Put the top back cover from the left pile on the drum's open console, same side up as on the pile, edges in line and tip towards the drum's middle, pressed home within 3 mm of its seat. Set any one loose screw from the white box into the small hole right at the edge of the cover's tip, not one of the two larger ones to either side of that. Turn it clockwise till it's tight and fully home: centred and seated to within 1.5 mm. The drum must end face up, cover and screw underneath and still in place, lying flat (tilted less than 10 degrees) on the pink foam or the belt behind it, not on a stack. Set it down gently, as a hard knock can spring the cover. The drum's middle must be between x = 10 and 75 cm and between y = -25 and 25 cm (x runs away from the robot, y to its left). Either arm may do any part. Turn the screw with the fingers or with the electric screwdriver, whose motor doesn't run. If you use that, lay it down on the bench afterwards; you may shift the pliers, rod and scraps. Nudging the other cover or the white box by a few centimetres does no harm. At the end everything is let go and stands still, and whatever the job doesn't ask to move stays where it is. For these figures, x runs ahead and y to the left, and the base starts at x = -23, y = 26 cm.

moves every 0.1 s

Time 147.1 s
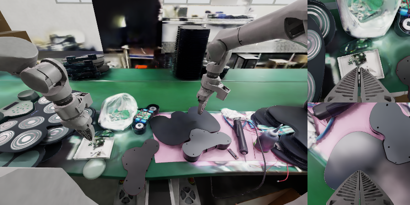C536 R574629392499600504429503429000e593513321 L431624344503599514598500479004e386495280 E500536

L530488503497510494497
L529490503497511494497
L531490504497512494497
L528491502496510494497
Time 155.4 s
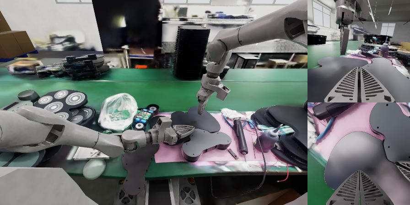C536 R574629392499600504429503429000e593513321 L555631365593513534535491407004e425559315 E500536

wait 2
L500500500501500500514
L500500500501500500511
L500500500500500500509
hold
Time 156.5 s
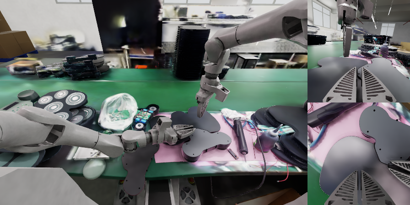C536 R572629385501600499424500435008e592512322 L555631365593513534535491407013e425559314 E500536

R488500472494509497500 L487492499
R486501472496510498500 L475484497
R485501470495510498505e494490501 L467480497
R492501480496506498505e492486501 L478487499
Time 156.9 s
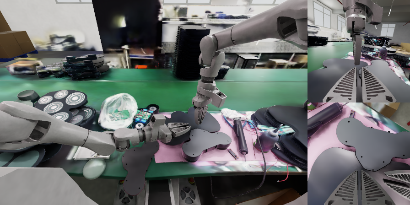C536 R566630372503599490416498446009e590512322 L547625365593513534536491407013e417554313 E500536

R486497490501506498500 L477489498
R477500485502509499500 L472488494
R477502478501511498500 L466485494e468487482
R487500488501507499500 L477489497e478493486
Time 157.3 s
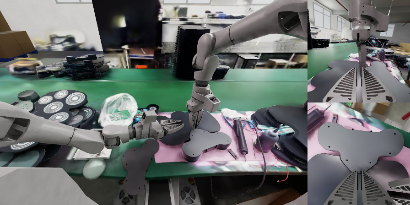C536 R558631365504599491410500457010e589507322 L537619363593512534535491407013e408548309 E500536

R496498499 L475494496
R500498501e495490500 L471491493
Re493489500 L466486494
R497496502 L477489497
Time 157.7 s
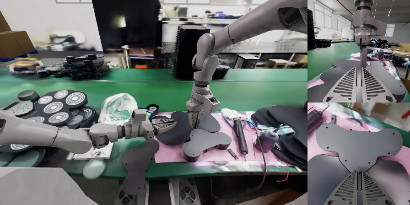C536 R558631365504600491409500458010e588505322 L527616361593513534536491407013e399544303 E500536

R498497501 L477489497
L472487494
L465484495e476487474
L477489498e484493481
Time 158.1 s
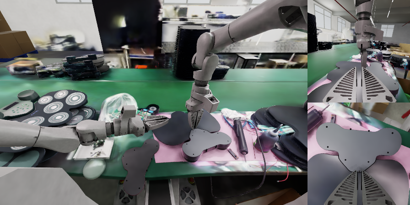C536 R557631365504600491409500458010e588504322 L516610360593512534535491407013e392539297 E500536

Re493493500 L476495495
Re493492500 L472491491
R498499503 L465486494
L477490498
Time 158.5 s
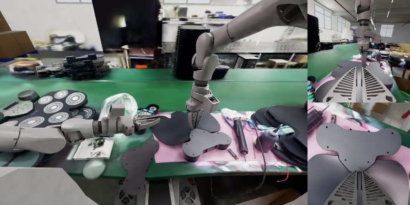C536 R557631365504600491409500458010e586502322 L506606358593513534535491407013e387535289 E500536

L477491498
L472488495
L467487496
L476491497
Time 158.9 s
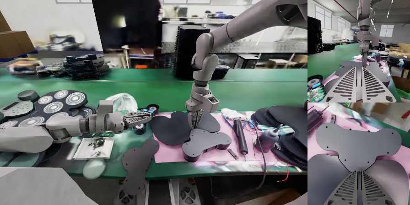C536 R557631365504600491409500458010e586502322 L496601356593513534535491407013e383531282 E500536

Re494493500 L481493497
Re494493500 L482493497
R498498501 L483493498
L486494498
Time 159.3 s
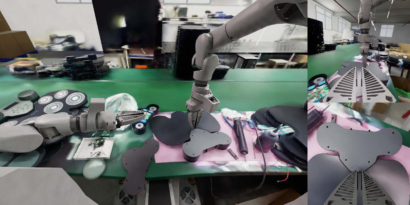C536 R558631365504600491409500458010e585501322 L490599354593514534535490407013e381528277 E500536

L489496498
L491486507503500500500
L492487506503500500500
L493491503
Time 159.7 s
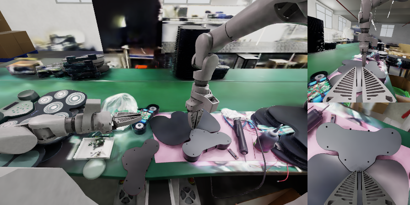C536 R557631365504600491409500458010e585500322 L486598354593514534535489407013e381525277 E500536

L494490504
Re495495500 L495491504
Re494495500 L494494502
L495495502
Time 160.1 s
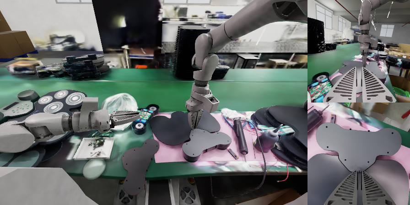C536 R557631365504600491409500458010e584499322 L485597354593514534535490407013e381524277 E500536

L497495502
L499497501
L499498501
hold
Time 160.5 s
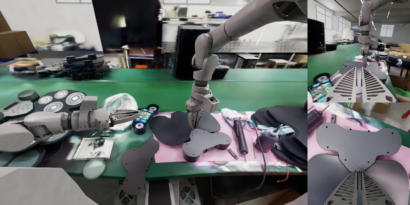C536 R558631365504600491409500458010e583499322 L484596355593513534535491407013e381523277 E500536

hold
hold
hold
R501503500
R501506500
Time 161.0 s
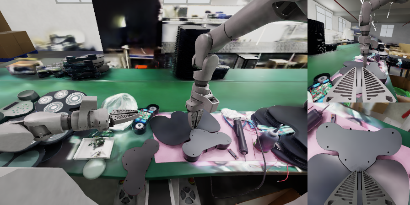C536 R557631366504600492409500458010e583499322 L484596354593513534535491407013e381523277 E500536

R501508499
R502509498
R502508498
R503506499
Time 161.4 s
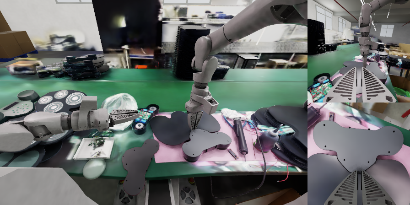C536 R557633365503600492409499458010e583500322 L484596354593513534535491407013e381523277 E500536

R503505499
R503504499
R503504499
R503504499
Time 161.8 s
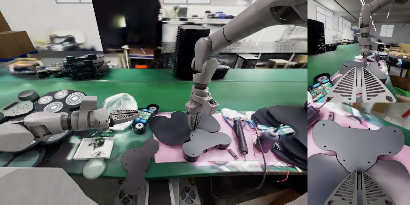C536 R557634365503600492409499458010e583501322 L484596354593513534535491407013e381523277 E500536

R503504499
R503503499500500499495
R503503499500500499495
R501502499499500499495
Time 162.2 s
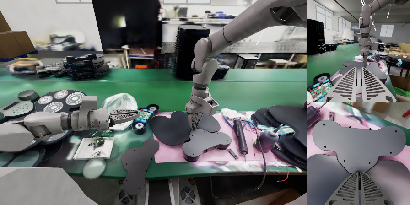C536 R558635365504600492409500458001e583501322 L484596354593513534535491407013e381523277 E500536

R501502499
R501502499
R501501499
hold
R501501499
R501501499
R501501499
R501501499
R501501499
R501502499
R501502499
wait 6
R501500499
R500499500
R500499500500506499500
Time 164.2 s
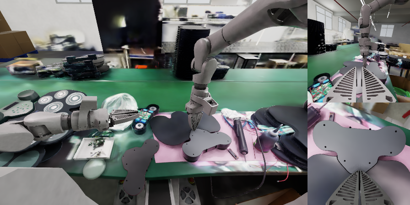C536 R558635365504599491409500459001e583501322 L484596354593513534535491407013e381523277 E500536

R501499500501512499500
R501499500501514499500
R501499500501514498500
R501499500500514498500
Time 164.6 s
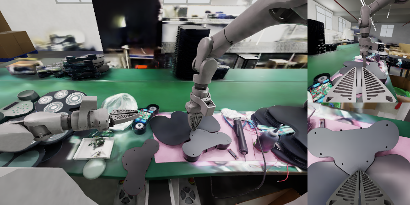C536 R557635365504600491402502479001e583500322 L484596354593513534535491407013e381523277 E500536

R501499500500514498500e508504499
R501499500500514498500e511505498
R501501500501515499500
R499501500501514499500
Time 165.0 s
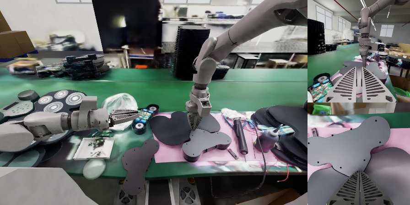C536 R557634364504599491400504499000e586500321 L484596354593513534535491407013e381523277 E500536

R502500501501514498500
R502500501500514498500e510503497
R502500501501515498500e513505497
R500501499501515499500
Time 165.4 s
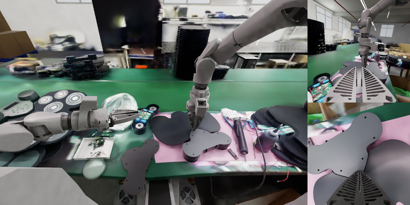C536 R557634364505599491402507520000e589500320 L484596354593513534535491407013e381523277 E500536

R499500499500515499500
R499500499500515499500
R499500500501514499500e510502497
R500500500501514499500e511504496
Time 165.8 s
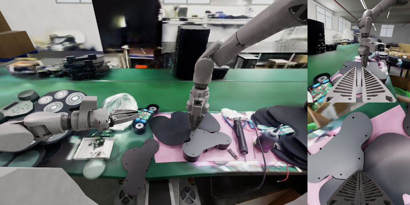C536 R557634364505599491408508539000e591499319 L484596354593513534535491407013e381523277 E500536

R500500499500515499500
R499500499500515499500
R499500499500515498500
R499500500501515498500
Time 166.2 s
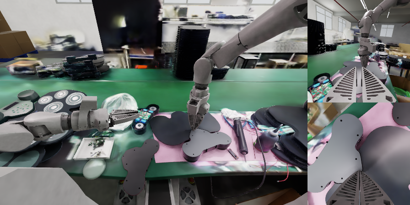C536 R556634364505599490419510558000e593499318 L484596354593513534535491407013e381523277 E500536

R499500500501514499500e507502498
R499499500501514499500e508504498
R499500499500515499500
R499500499500515499500
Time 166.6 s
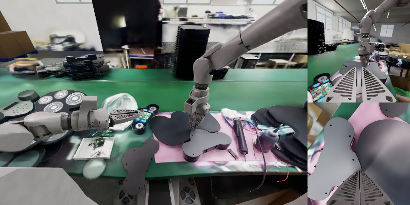C536 R556634364505599490433511574000e595500318 L484596354593513534535491407013e381523277 E500536

R499500500500515499500
R499500500501515499500
R499500500501514498500
R499500500500508499500
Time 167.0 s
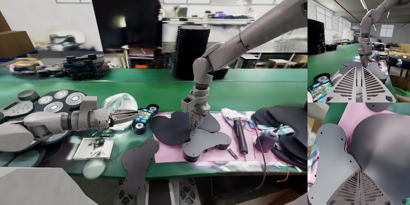C536 R555634364504599490449511585000e594499318 L484596354593513534535491407013e381523277 E500536

hold
hold
hold
R499500500500500500512
R499500500500500500512
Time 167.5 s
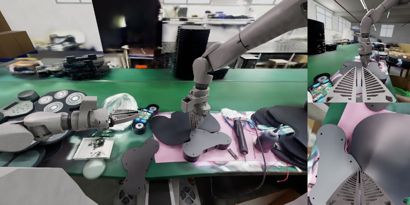C536 R556634363505599489450512586003e594499318 L484596354593513534535491407013e381523277 E500536

R498500501501500500511
R497500503501500501507
R497500503501500501506
R497501503501500501505
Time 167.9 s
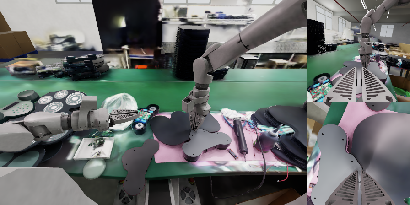C536 R556634363505599489450512586007e594499318 L484596355593513534535491407013e381523277 E500536

R497501503501500501505
R496495504501500501505
R495489505501500501505 B502499495
R495490505500488502500 B502499493
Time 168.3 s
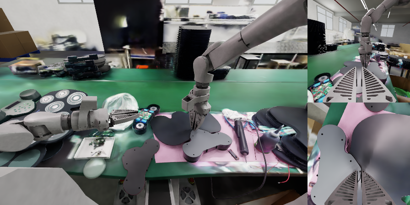C536 R556632363505599490448512585010e595498317 L484596355593513534535491407013e381523277 E500536

R496494502499475503500 B501499493
R497497502499470504500
R499500499498471503500
R499501499498471503500
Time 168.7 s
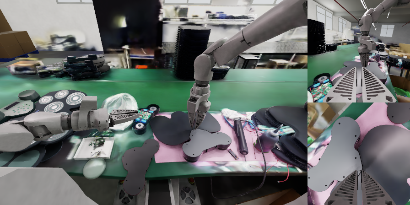C536 R557631364505599490419510558010e595500317 L484596355593513534535491407013e381523277 E500536

R497501499499470504500e505516502
R496500499499470504500e504517503
R498501498498472504500
R498501498498471503500
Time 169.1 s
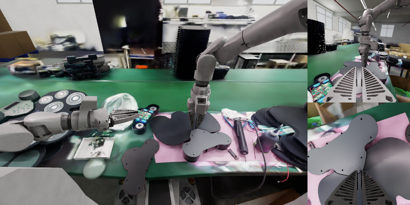C536 R558631365505600492402507519010e596505318 L484596355593513534535491407013e381523277 E500536

R498501498498470503500
R498501498498470503500
R498501498497471503500
R498501497497471503500e496522506
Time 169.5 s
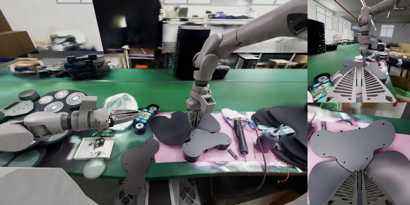C536 R558631366505600492403503476010e593510321 L484596355593513534535491407013e381523277 E500536

R499502496497471503500e498522504
R501504494498484502500
R501503493498496501500
hold
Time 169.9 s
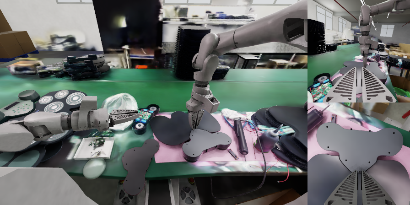C536 R558631365504600491409500458010e593514321 L484595355593513534535491407013e381523277 E500536

hold
hold
hold
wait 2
R500503501
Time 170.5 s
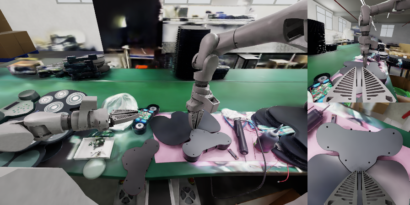C536 R558631365504600491409500458010e593514321 L484595355593513534535491407013e381523277 E500536

R500505500
R499506500
R499506500e494495502
R498505501e493492502
